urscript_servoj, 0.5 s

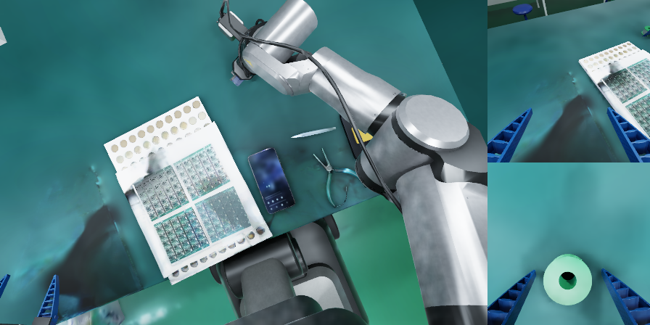R joints -61 -33 52 -48 119 -54 91, 542 -179 17, 31 14 -94, 41 -91 0, 89. L joints 29 24 54 -122 -87 -78 -37, 245 419 213, 76 -30 -58, -37 -93 -1, 101. Camera 280 -117 741, 4 7 -100, -39 -92 -8
servoj([-1.0564, -0.5799, 0.9092, -0.8340, 2.0724, -0.9451, 1.5850]) # right
rq_move(31) # right
servoj([0.5109, 0.4264, 0.9490, -2.1337, -1.5262, -1.3641, -0.6489]) # left
rq_move(0) # left

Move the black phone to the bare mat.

servoj([-1.0661, -0.6512, 0.9027, -0.9793, 2.0765, -1.0228, 1.6611]) # right
rq_move(28) # right
